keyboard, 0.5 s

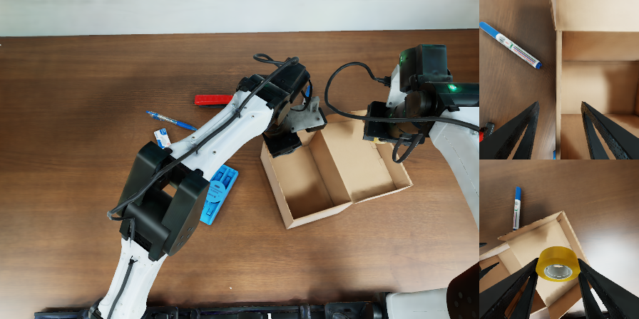R 296 625 303, 6 95 31, 98 -1 -18, 54. L 110 712 318, 31 95 9, 31 -1 -95, 57. Camera 791, 1 94 35, 100 -1 0

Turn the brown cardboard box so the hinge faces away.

R> x15 L> r6 w7 i1 x57
